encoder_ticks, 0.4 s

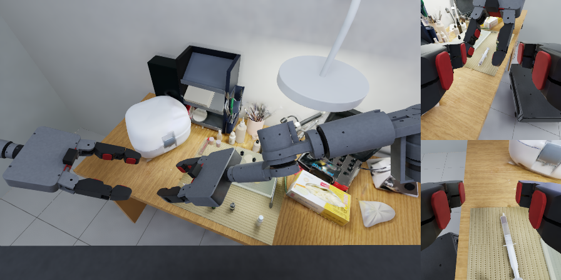R joints -24 87 159 85 -155 29 57, 507 144 85, 31 67 -67, 90 -44 -1, 106. L joints -107 -42 102 -85 -113 87 84, 467 257 195, 0 -90 -43, -100 2 -6, 106. Torso joints 579. Base. Head 0 50. Camera 136 1 759, 65 0 -76, 0 -100 0
1773,3043,3858,3010,281,2382,2693,106,827,1564,3213,1079,758,3043,3007,106,579,0,0,2048,2048,2614

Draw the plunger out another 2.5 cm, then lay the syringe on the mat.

1796,3068,3842,3011,283,2405,2726,106,827,1564,3213,1079,758,3043,3007,106,579,0,0,2048,2048,2614
